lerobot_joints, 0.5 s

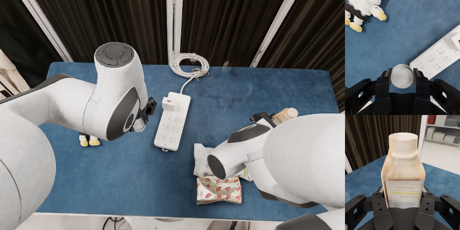R joints 38 13 -31 -151 -109 127 119, 474 -359 119, 54 -74 -40, -81 -59 0, 50. L joints -1 -4 -18 -142 -2 138 -99, 440 101 178, -1 0 -100, 59 -80 0, 37. Camera 172 -4 855, 40 0 -91, 2 -100 1
{"right_j1.pos": 37.6, "right_j2.pos": 13.4, "right_j3.pos": -30.7, "right_j4.pos": -150.7, "right_j5.pos": -109.1, "right_j6.pos": 127.3, "right_j7.pos": 119.1, "right_grip.pos": 59, "left_j1.pos": -1.0, "left_j2.pos": -3.8, "left_j3.pos": -18.0, "left_j4.pos": -141.9, "left_j5.pos": -1.9, "left_j6.pos": 137.7, "left_j7.pos": -98.7, "left_grip.pos": 43}

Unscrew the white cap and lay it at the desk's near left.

{"right_j1.pos": 32.7, "right_j2.pos": 20.7, "right_j3.pos": -32.0, "right_j4.pos": -148.4, "right_j5.pos": -113.6, "right_j6.pos": 129.6, "right_j7.pos": 126.1, "right_grip.pos": 12, "left_j1.pos": 0.4, "left_j2.pos": -7.0, "left_j3.pos": -15.0, "left_j4.pos": -154.0, "left_j5.pos": -3.0, "left_j6.pos": 147.0, "left_j7.pos": -86.4, "left_grip.pos": 0}
